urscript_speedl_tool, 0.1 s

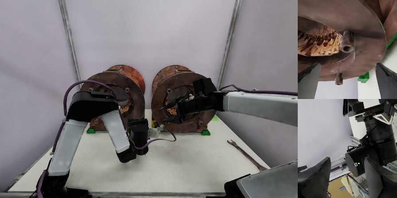R 66 261 471, -78 43 45, 35 90 -25, 45. L -93 387 571, -16 0 99, 13 99 2, 73. Camera 500, 0 37 93, 100 0 0

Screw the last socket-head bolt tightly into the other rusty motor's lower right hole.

speedl(in_tool([0.000, 0.000, 0.000, 0.00, 0.00, 0.00]), a=5) # right
rq_move(129) # right
speedl(in_tool([0.004, -0.005, 0.003, 0.00, 0.00, 0.00]), a=5) # left
rq_move(41) # left
